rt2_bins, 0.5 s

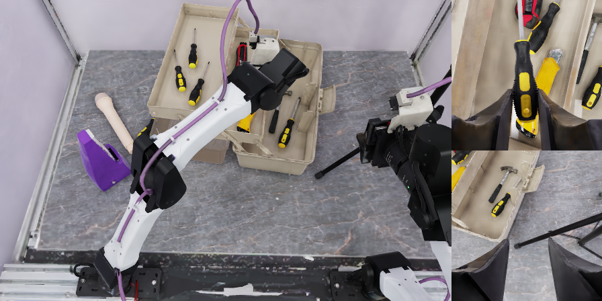R 248 -255 306, 92 17 -34, 18 -98 0, 46. L 424 -6 215, 77 17 -62, 7 -98 -18, 25. Camera -169 17 962, 50 3 -87, 2 -100 -3

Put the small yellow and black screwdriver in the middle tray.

0 128 128 128 128 128 128 124 137 137 101 131 130 130 255
